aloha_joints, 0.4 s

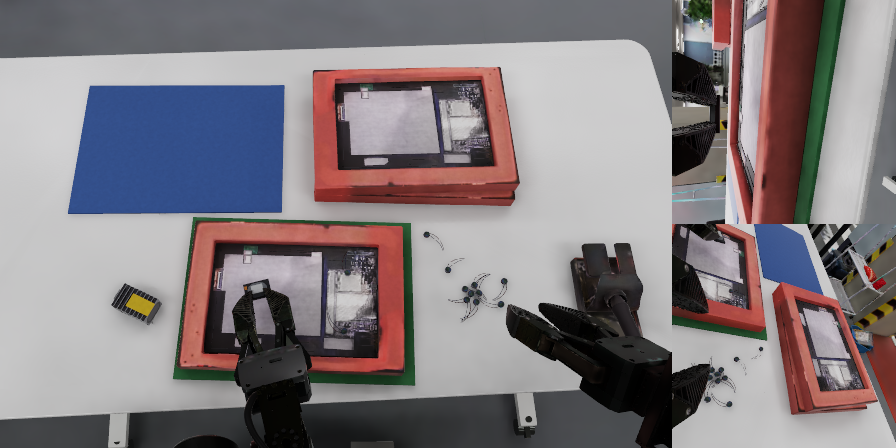R joints 38 -41 -32 -138 -90 53 -14, 346 -244 161, 63 44 -64, 15 -87 -46, 49. L joints -22 32 -81 -109 -132 9 -88, 394 86 60, 87 23 -44, -25 97 0, 15. Camera 161 -5 859, 39 -2 -92, -1 -100 2
[-0.383, 0.556, -1.409, -1.894, -2.310, 0.164, -1.529, 0.16, 0.655, -0.724, -0.561, -2.408, -1.574, 0.927, -0.245, 0.52]

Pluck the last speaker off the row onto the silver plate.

[-0.338, 0.546, -1.360, -1.885, -2.335, 0.141, -1.502, 0.32, 0.752, -0.714, -0.844, -2.185, -1.733, 1.001, -0.199, 0.45]
